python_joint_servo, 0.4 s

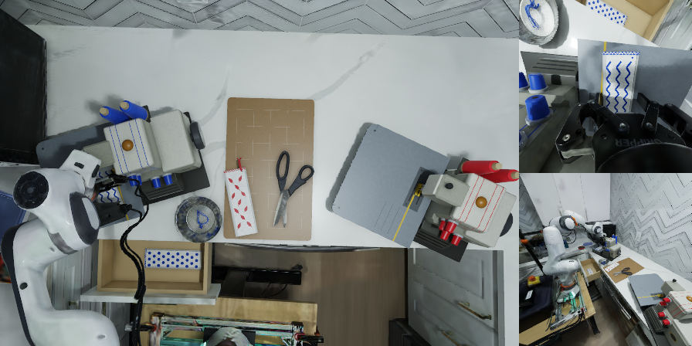R joints 76 15 -44 -107 11 119 3, 497 358 95, 0 0 -100, -42 91 0, 84. Camera 536 -60 1147, 3 0 -100, 7 -100 0
arm.servo_j([1.331, 0.261, -0.764, -1.865, 0.187, 2.070, 0.045])
arm.gripper.move(0.084)

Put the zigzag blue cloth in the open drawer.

arm.servo_j([1.332, 0.258, -0.765, -1.863, 0.177, 2.067, 0.048])
